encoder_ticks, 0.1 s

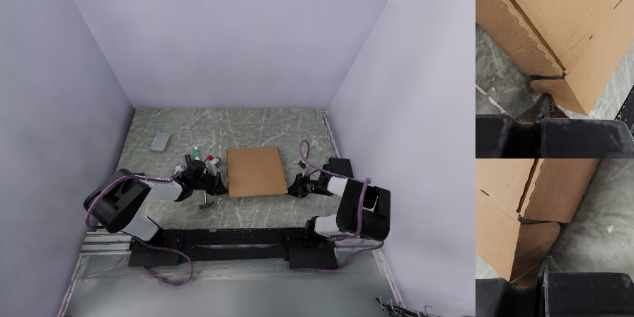R joints -20 81 24 -20 -53 -31, 205 -247 21, 39 71 -59, 44 -70 -56, 0. L joints -36 89 25 24 28 -23, 206 38 34, 27 -78 -56, -54 -61 58, 0. Camera -124 5 855, 52 -3 -86, -2 -100 2
1826,2975,2318,1818,1449,1691,0,1634,3066,2338,2318,2363,1785,0

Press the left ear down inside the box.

1837,2947,2325,1860,1440,1716,0,1635,3079,2354,2319,2364,1786,0
